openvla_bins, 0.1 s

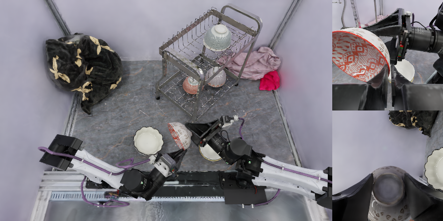R 86 64 750, -66 -68 32, 1 42 91, 51. L 60 144 701, 67 -72 20, 73 57 -39, 3. Camera 954, -3 -50 -87

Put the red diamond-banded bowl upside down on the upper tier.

128 128 128 128 128 128 30 128 128 128 128 128 128 0
